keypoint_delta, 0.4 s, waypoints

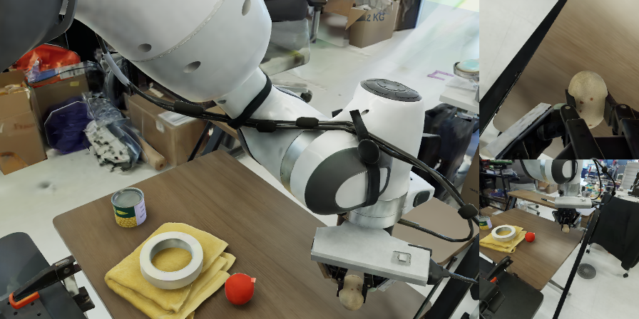R 174 559 458, 1 100 0, -95 1 30, 31. Camera 638, 0 56 83, 100 0 0

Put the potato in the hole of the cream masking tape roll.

R354482550469500514526499488
